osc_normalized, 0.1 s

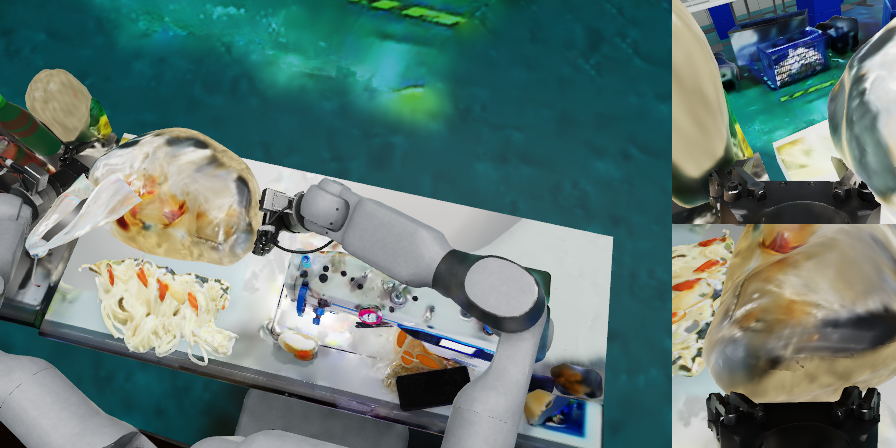R 492 243 60, 1 62 -79, 99 11 10, 88. L 609 627 36, 83 -23 -51, -36 -91 -19, 87. Camera 127 -38 1182, 35 8 -93, 22 -97 0

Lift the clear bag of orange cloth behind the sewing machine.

[0.006, -0.020, 0.058, -0.003, 0.000, 0.018, -1.00, -0.015, -0.009, 0.053, 0.000, 0.010, 0.030, -1.00]
